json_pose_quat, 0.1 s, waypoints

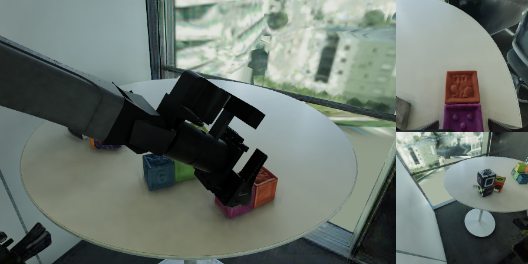R 499 -261 45, 72 -37 -59, -46 -89 0, 73. Camera 149 -409 374, 73 48 -49, 56 -83 2
{"arm": {"position": [0.499, -0.261, 0.045], "rotation": [0.105, 0.867, -0.212, 0.438], "gripper": 0.073}}

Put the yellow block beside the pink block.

{"arm": {"position": [0.462, -0.234, 0.099], "rotation": [0.104, 0.870, -0.214, 0.432], "gripper": 0.074}}
